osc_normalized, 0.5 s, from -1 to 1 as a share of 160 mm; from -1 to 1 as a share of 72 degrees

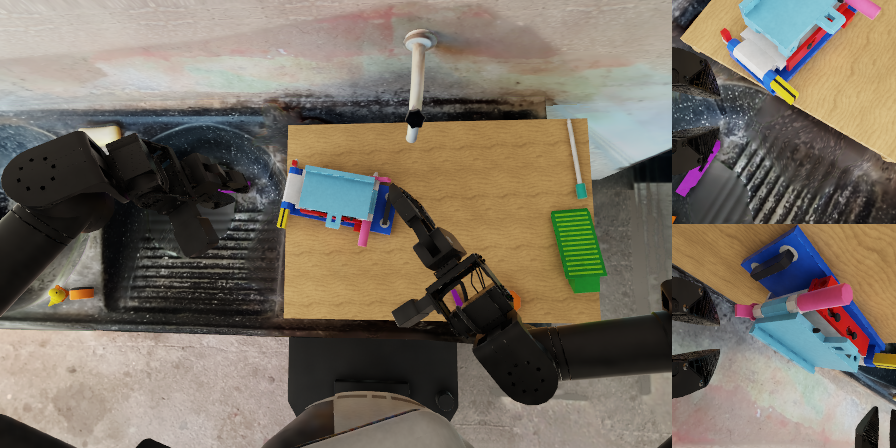R 430 -52 149, 80 48 -35, 9 49 87, 23. L 431 256 131, 4 -23 -97, -48 85 -22, 27. Camera 281 -5 890, 12 9 -99, 1 -100 -9

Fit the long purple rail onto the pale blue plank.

[0.000, 0.000, 0.000, 0.000, 0.000, 0.000, 0.49, 0.049, -0.011, -0.124, -0.053, 0.033, 0.086, 0.41]
